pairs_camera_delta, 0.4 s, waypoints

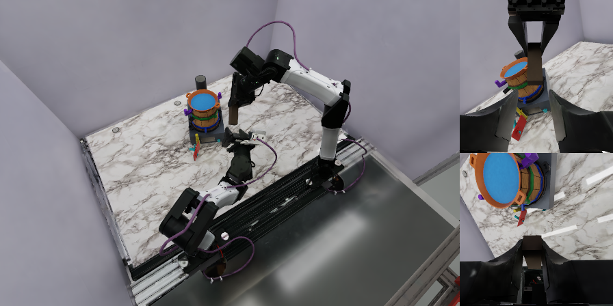R 17 -196 897, -43 8 90, 90 8 43, 28. L 20 -84 865, -7 -94 33, 90 8 42, 52. Camera 940, 0 -53 -85

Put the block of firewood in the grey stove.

R: grip=-11 | L: position x=+0 y=-3 z=+6 rotation rx=-0.2 ry=-0.3 rz=+0.0
